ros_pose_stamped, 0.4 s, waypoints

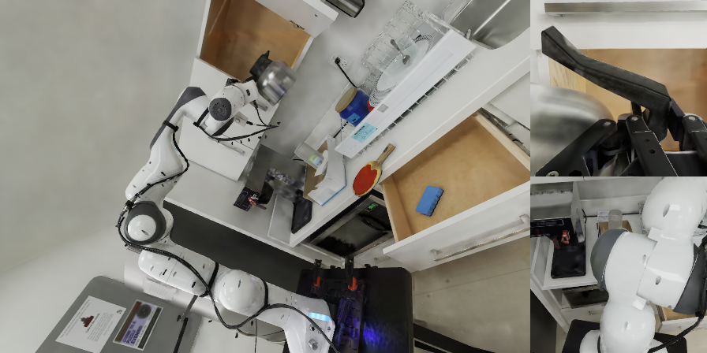R 737 -115 641, 91 42 -4, 3 1 100, 27. Camera -15 -772 544, 50 85 -15, 30 -34 -89
pose: {position: {x: 0.7372, y: -0.1147, z: 0.6414}, orientation: {x: 0.388, y: 0.606, z: 0.587, w: 0.372}}
gripper: {position: 0.0270}

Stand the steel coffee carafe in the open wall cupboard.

pose: {position: {x: 0.7569, y: -0.1271, z: 0.6689}, orientation: {x: 0.393, y: 0.588, z: 0.588, w: 0.392}}
gripper: {position: 0.0000}
